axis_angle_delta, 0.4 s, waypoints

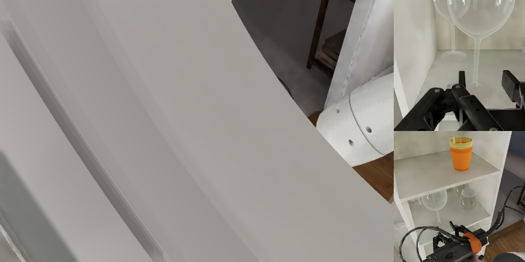R 577 233 76, 97 -22 -14, -22 -97 0, 49. Camera 76 670 931, 39 -50 -77, -78 -62 0

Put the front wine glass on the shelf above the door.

position: 7.2 -0.9 0.1; rotation: -0.03 -0.10 0.99 0.5; gripper: 5.0
